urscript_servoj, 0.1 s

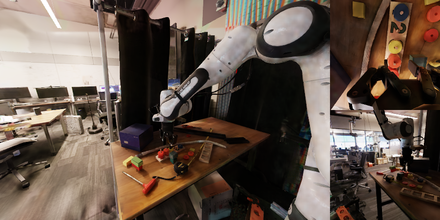R joints -1 14 5 -122 -2 138 -83, 579 42 73, 2 0 -100, -100 4 -2, 50. Camera 135 471 457, 71 -66 -24, -69 -72 -3
servoj([-0.0188, 0.2521, 0.0937, -2.1246, -0.0291, 2.4011, -1.4489])
rq_move(102)

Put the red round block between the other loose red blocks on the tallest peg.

servoj([-0.0684, 0.0640, 0.0757, -2.3559, 0.0103, 2.4245, -1.5166])
rq_move(103)
